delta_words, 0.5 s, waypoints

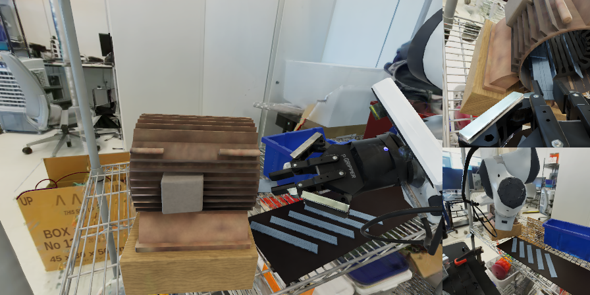R 107 191 295, -88 44 18, -8 -51 86, 21. Camera 365, 3 42 91, 100 -7 0

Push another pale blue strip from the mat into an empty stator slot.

R left 20 down 3 near 3 tipnear 1 ccw 1 tipleft 1 close 21
